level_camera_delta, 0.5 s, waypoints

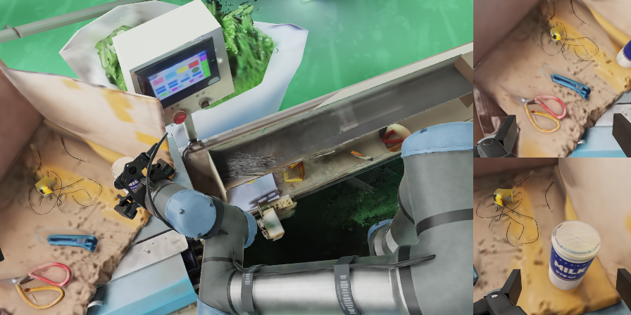R -244 770 356, -57 66 50, 61 -8 79, 88. L -437 589 129, -16 88 45, 93 -2 37, 88. Camera 1062, 0 88 48, 100 0 0

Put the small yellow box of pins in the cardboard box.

R679568527489515500499
